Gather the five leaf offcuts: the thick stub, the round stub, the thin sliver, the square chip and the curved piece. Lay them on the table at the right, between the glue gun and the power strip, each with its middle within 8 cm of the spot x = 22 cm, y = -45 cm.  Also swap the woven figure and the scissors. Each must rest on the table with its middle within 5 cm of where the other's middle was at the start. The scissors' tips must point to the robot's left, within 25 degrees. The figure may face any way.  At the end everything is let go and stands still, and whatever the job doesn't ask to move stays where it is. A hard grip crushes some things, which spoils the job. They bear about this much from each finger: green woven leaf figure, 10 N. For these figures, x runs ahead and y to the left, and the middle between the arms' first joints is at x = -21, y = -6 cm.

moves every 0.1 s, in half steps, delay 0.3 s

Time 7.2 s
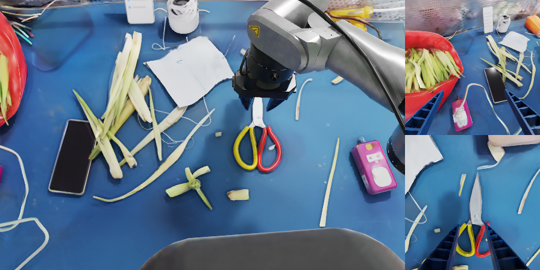C570 R533683331499600494600501496042e572599287 L398636293525560576595497470101e397625188

R502502498
hold
hold
hold
hold
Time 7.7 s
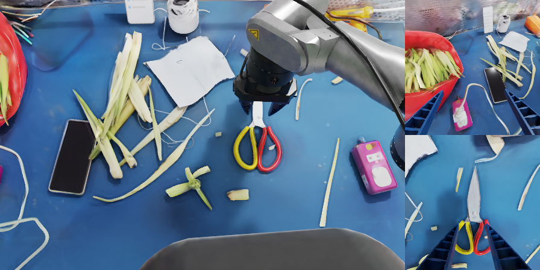C570 R534684330499600492600500496043e572598288 L398636293525560576595497470101e397625188

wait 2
R502514502
R502526502
R502538500
R502544502
R502534500e482506502
R500522498e486498502
R502508502
R498506502
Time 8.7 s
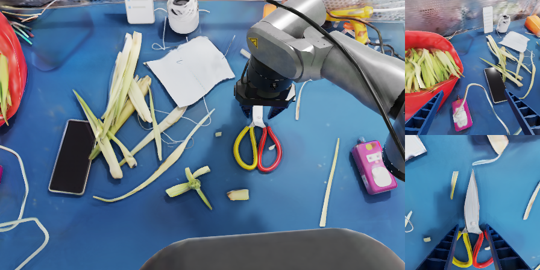C570 R534692330499600492600501495043e570602287 L398636293525560576595497470101e397625188

R496504501
R496506499
R496506497
R498506498
R498504500
